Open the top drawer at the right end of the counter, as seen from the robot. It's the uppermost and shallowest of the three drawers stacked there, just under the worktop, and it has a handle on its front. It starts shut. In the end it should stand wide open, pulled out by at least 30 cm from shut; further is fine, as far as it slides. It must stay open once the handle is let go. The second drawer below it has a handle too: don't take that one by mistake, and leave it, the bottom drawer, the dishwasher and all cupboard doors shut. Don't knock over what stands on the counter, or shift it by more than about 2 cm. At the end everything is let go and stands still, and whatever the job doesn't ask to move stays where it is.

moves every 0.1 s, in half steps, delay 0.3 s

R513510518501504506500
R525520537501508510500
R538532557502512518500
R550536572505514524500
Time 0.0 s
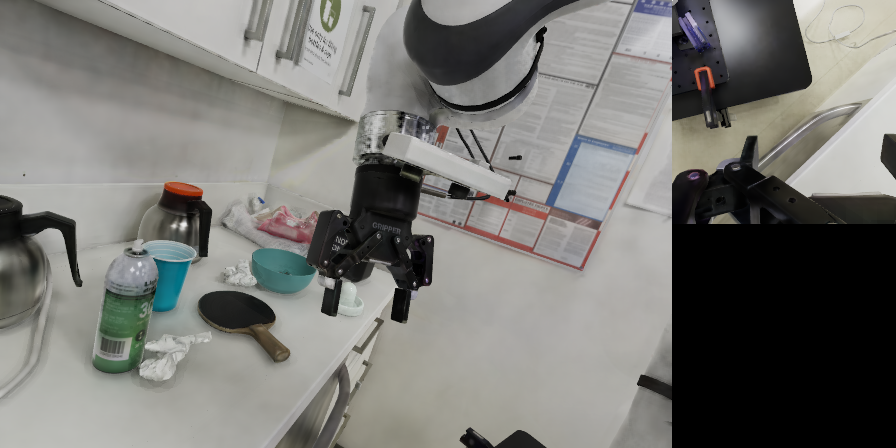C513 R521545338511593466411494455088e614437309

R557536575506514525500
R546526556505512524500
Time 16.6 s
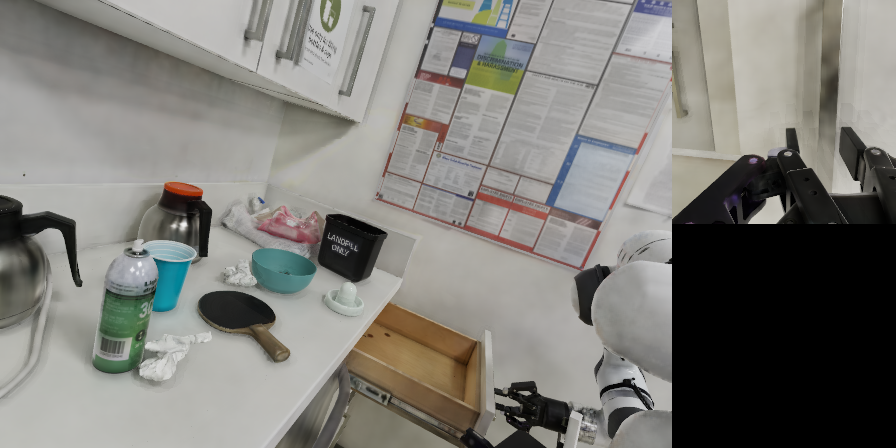C513 R646631462410522537479403509036e645525394

R499492504
R500496502
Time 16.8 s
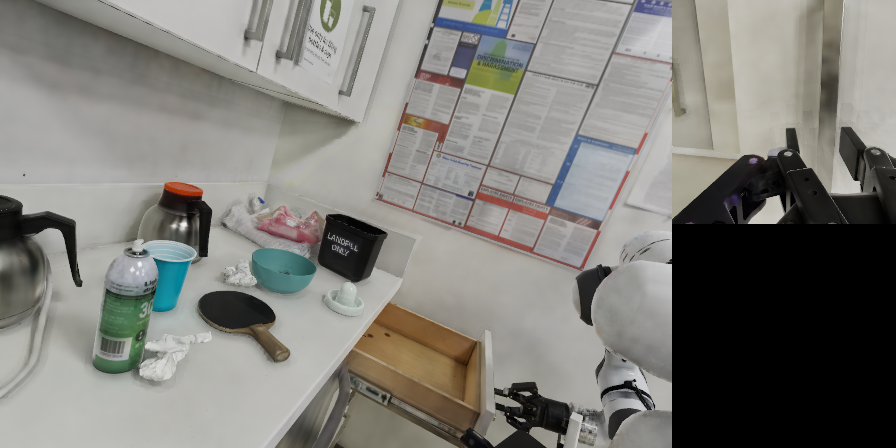C513 R646631462410522537480402508036e645525394

hold
hold
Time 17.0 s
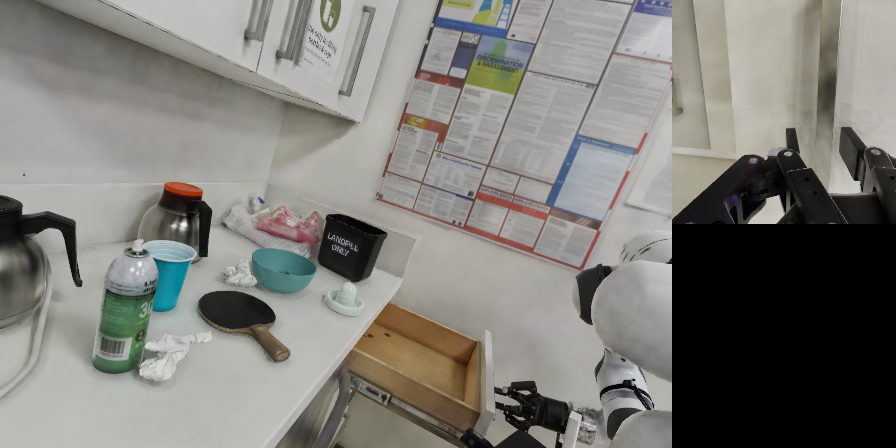C513 R645630463410521537480402507036e645524394

R521498491500500500540
R538494485500500500540
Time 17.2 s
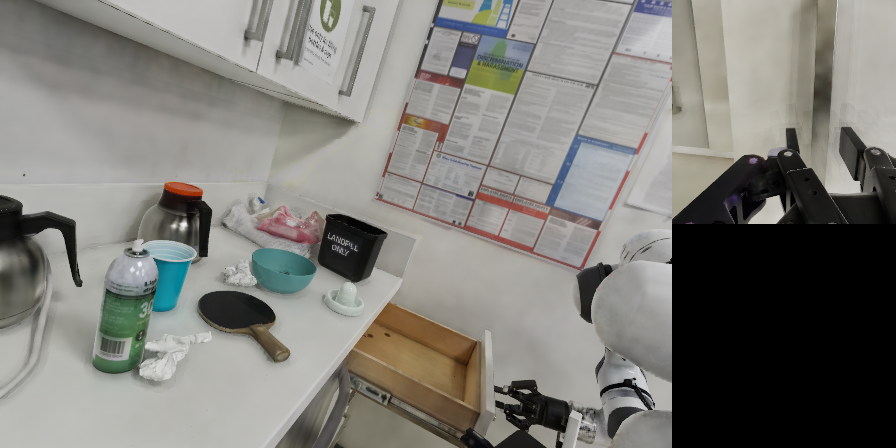C513 R646629463410521537480402507036e645524394

R542494482500500500540
R550490479500498500540
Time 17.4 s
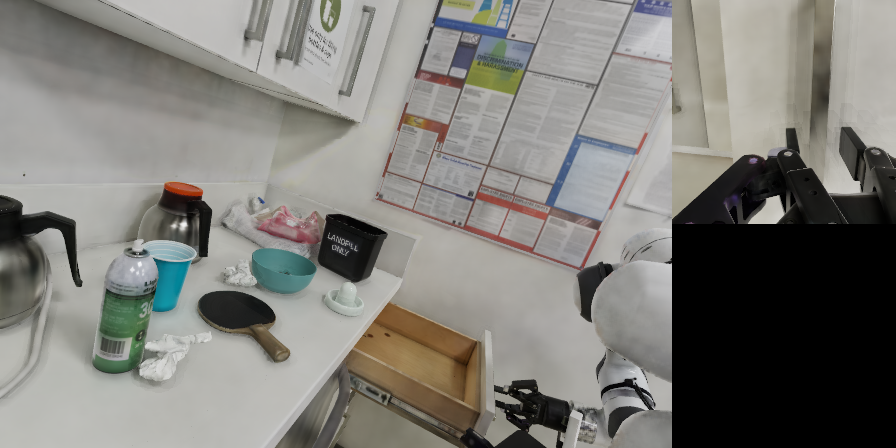C513 R646629463410521538480402507037e645524394

R546488480500496502532
R540488482500496502524
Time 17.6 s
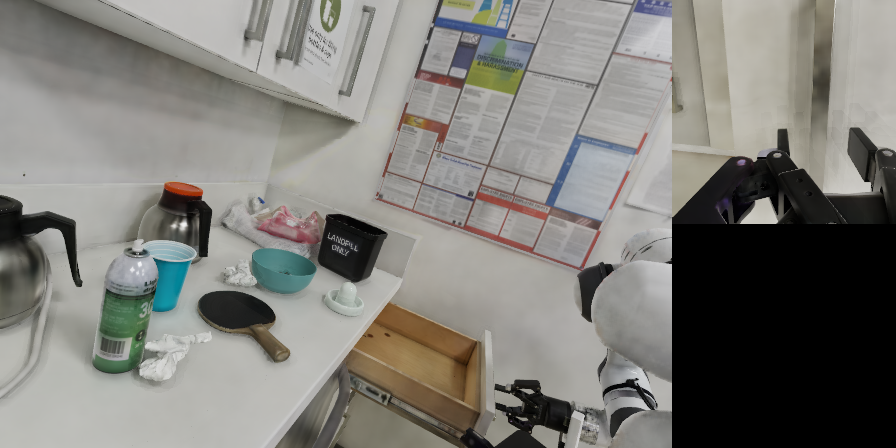C513 R647629462410522538480402508052e646523394

R534490485500496502515
R526492486500494502506
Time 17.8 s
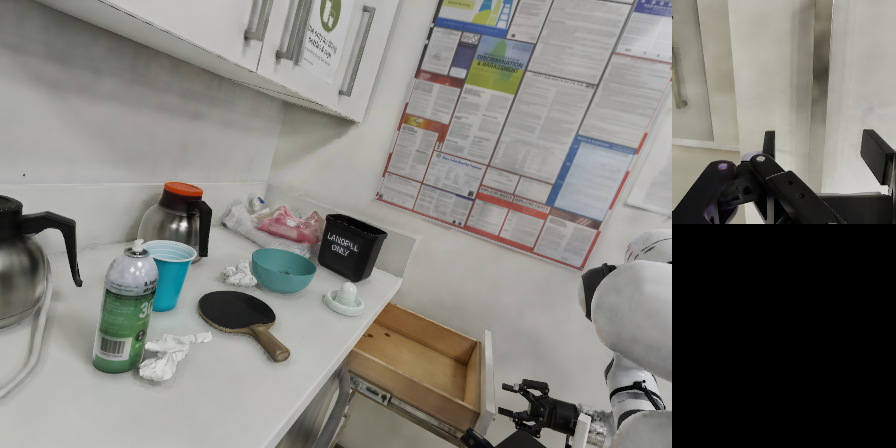C513 R651629461411522539479403508069e647523393

R522494487500494502500
R522494487500494502500e526514482
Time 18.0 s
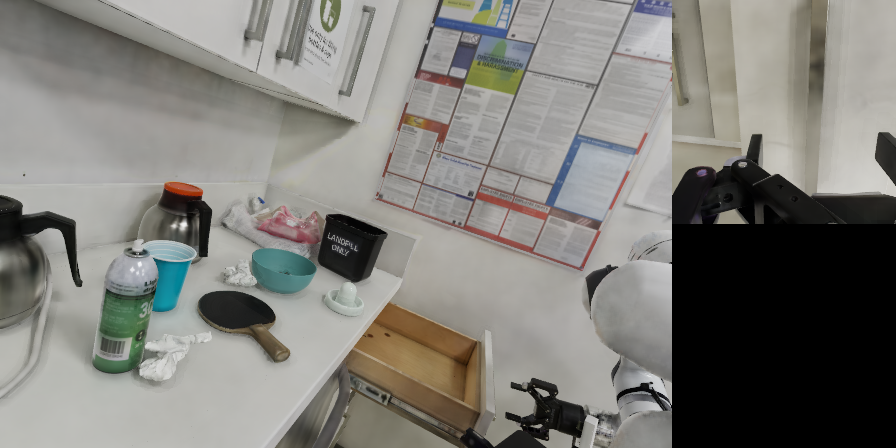C513 R654628460411522540479403508085e649523392

R522494487500494502500e526514480
R523494489
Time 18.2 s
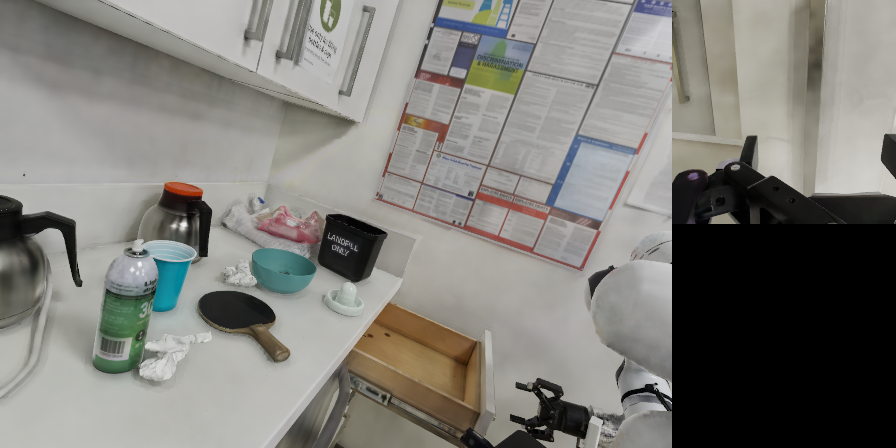C513 R655627459411523540479403507089e649523392

R520494495
R512496498
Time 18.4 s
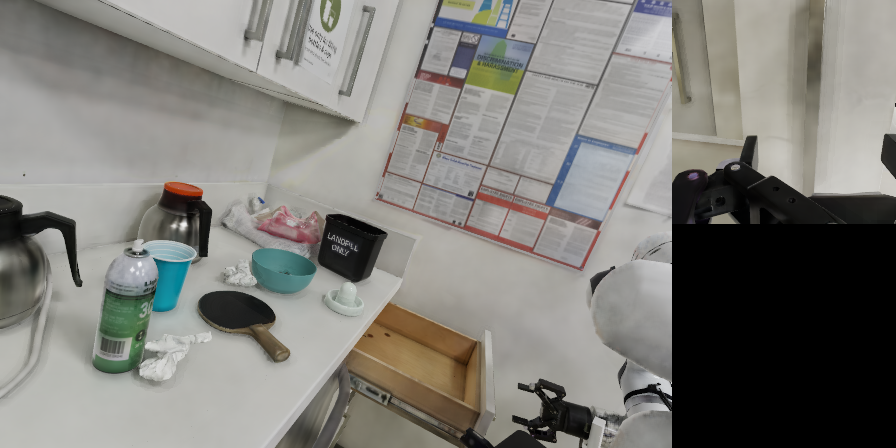C513 R656627458411523539478403507089e650523391

R506498501
hold
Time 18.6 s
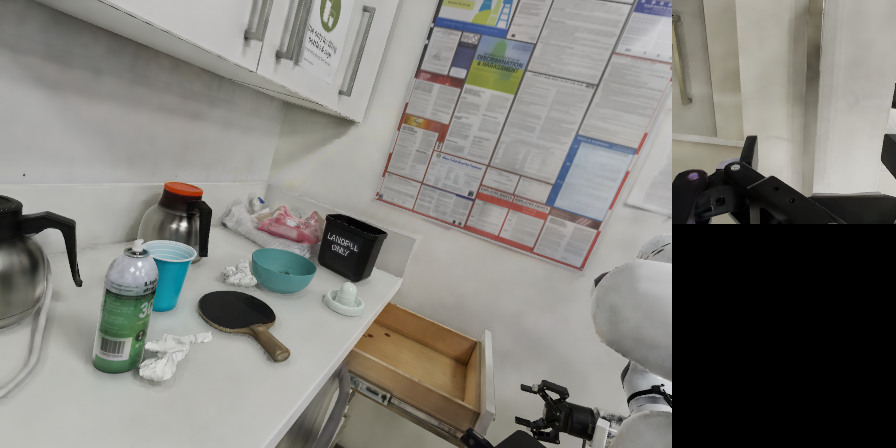C513 R658627457411523539478403507089e651523390

R504498499
R504500499
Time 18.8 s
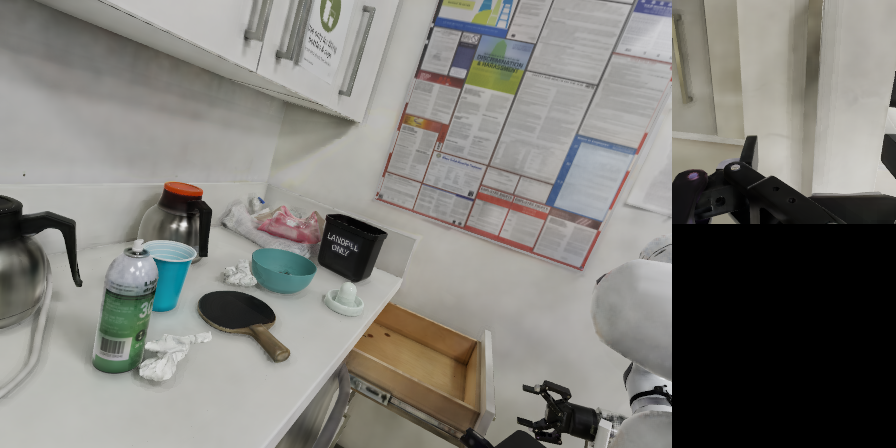C513 R658627457411523539478403507089e652523390

R506500499
R504502499
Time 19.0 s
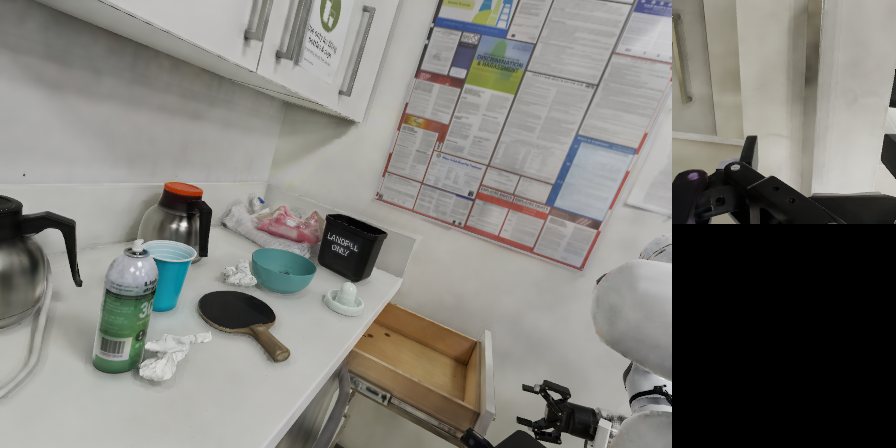C513 R658627457411523539478403507089e652523390

R502504498
R500506498
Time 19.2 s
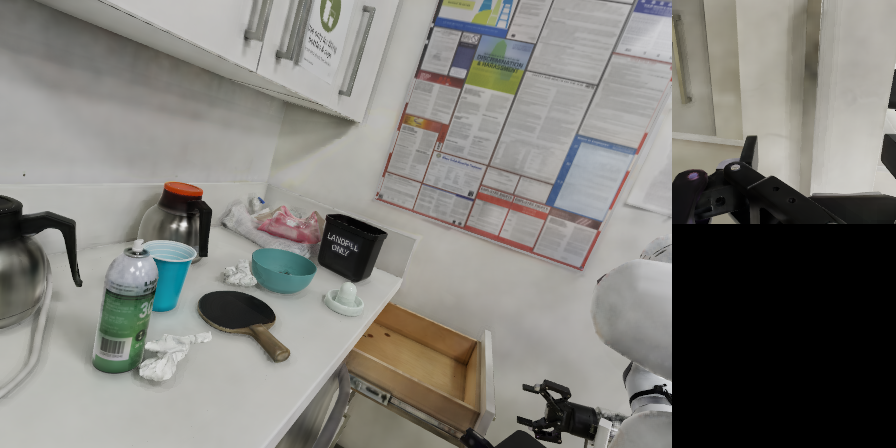C513 R659626457410523538478403506089e652523390

R498506498
R498504500
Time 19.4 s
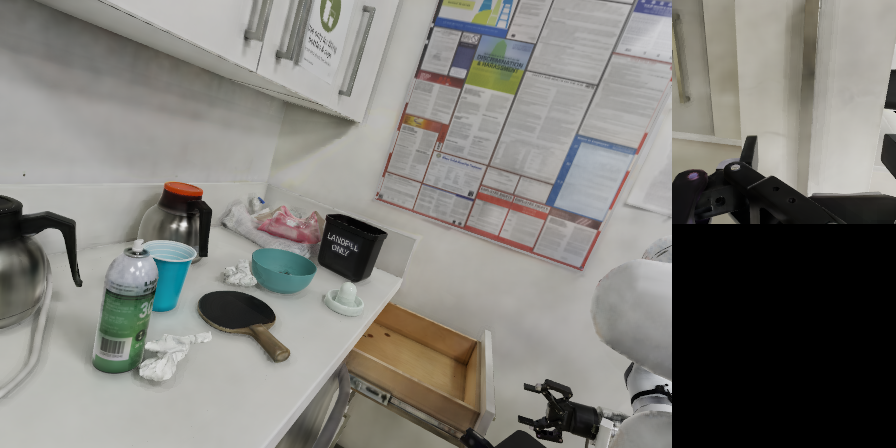C513 R659626457410522538478403506089e653523389

hold
hold
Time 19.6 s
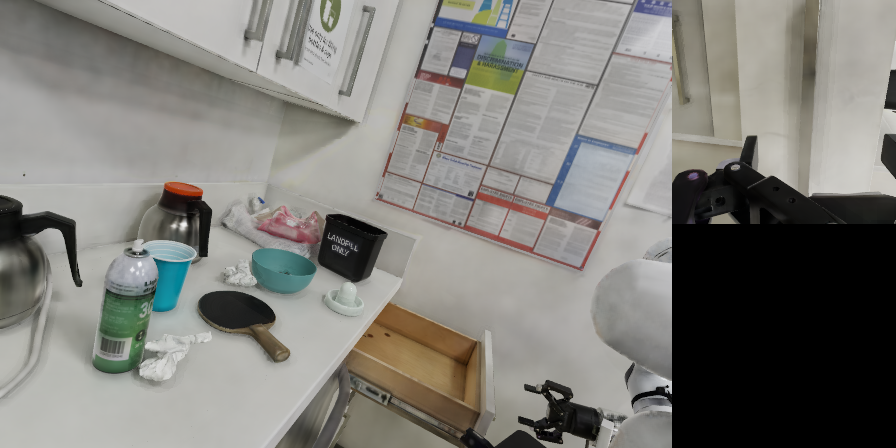C513 R659626457410522538479402506089e653524389

hold
hold
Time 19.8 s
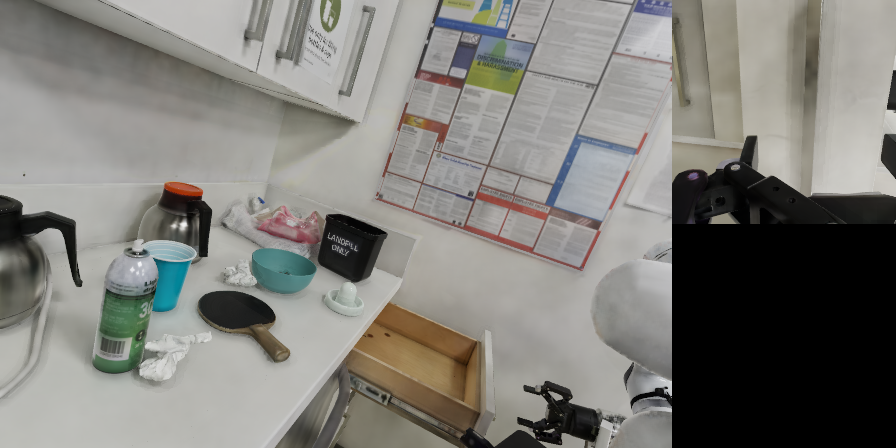C513 R659627457410522537479402506089e653525389

hold
hold
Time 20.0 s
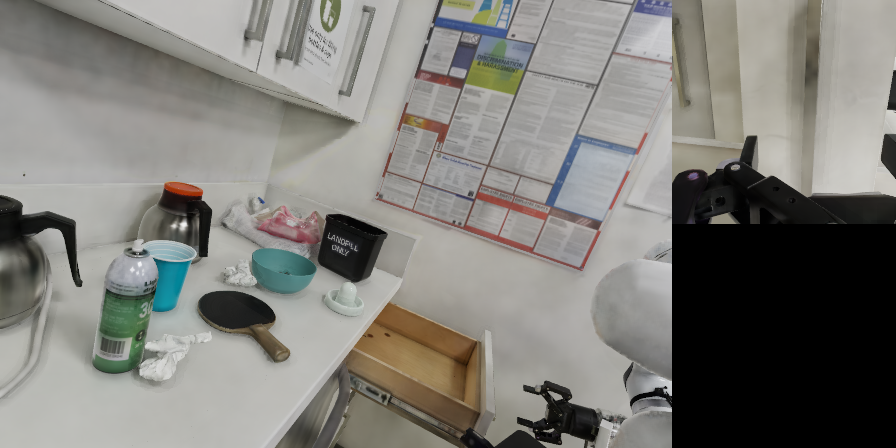C513 R659627457410522537479402507089e653525389

hold
hold
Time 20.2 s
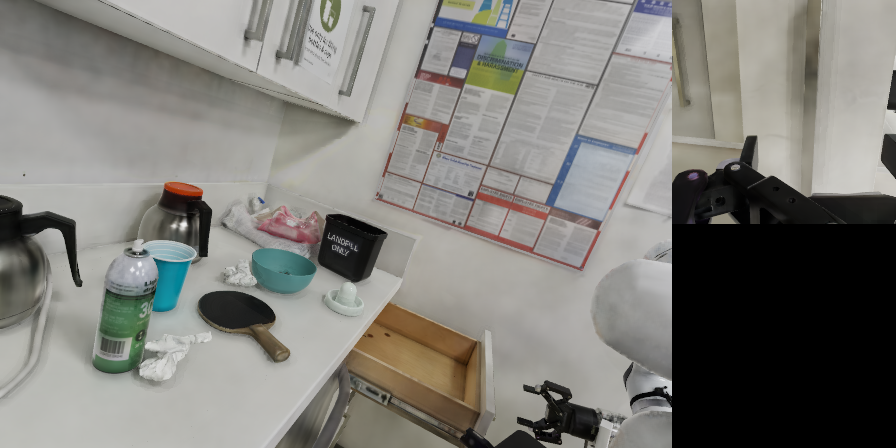C513 R659627457410522537479402507089e653525389

hold
hold
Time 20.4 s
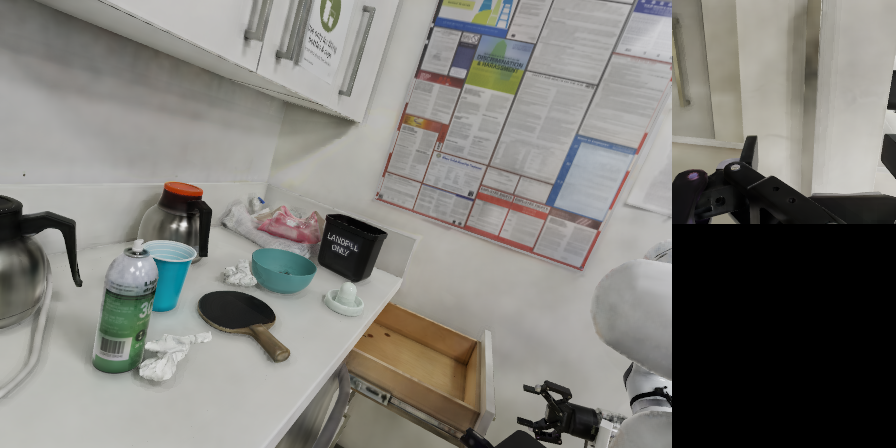C513 R659627457410522537479402507089e653525389

hold
hold
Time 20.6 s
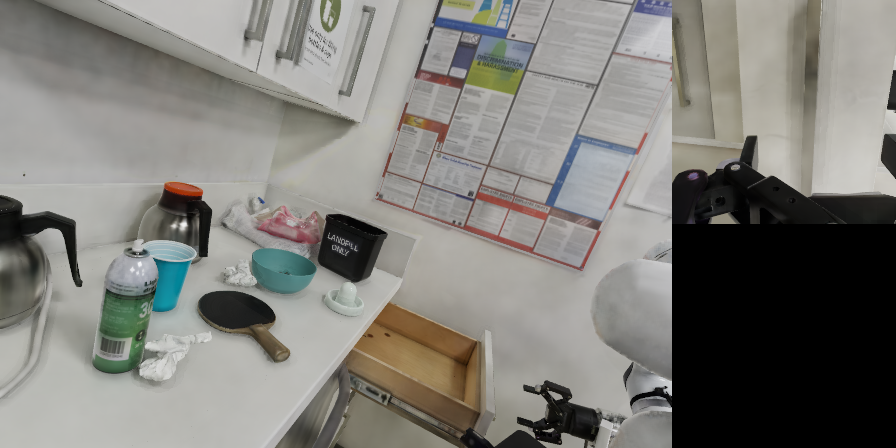C513 R659627457410522537479402507089e653525389

hold
hold
